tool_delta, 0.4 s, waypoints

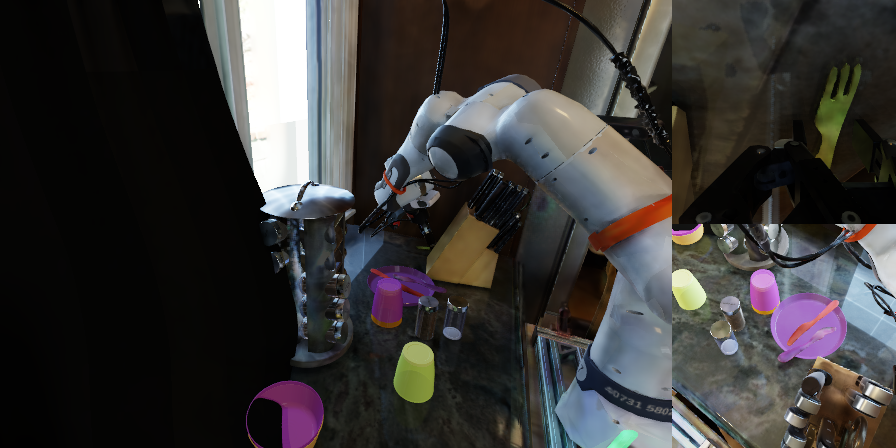R 343 516 1016, 45 89 -3, 7 0 100, 38. Camera 532, 1 40 92, 100 -1 0

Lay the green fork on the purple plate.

R501500503500500500501
